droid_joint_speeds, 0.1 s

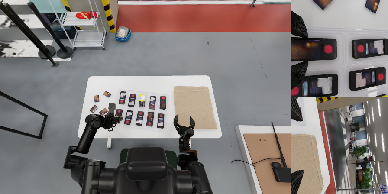R joints 31 -5 -2 -118 -13 -2 -6, 436 -279 140, 99 -10 -12, -11 -99 -12, 95. L joints -11 39 -10 -109 85 74 48, 429 259 28, 42 -6 -91, -14 -99 1, 52. Camera 66 -10 1243, 42 3 -91, 3 -100 -2

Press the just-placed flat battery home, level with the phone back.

[0.00, 0.00, 0.00, 0.00, 0.00, 0.00, 0.00, 0.00, 0.07, 0.02, 0.16, -0.16, 0.35, 0.11, 0.34, 0.44]
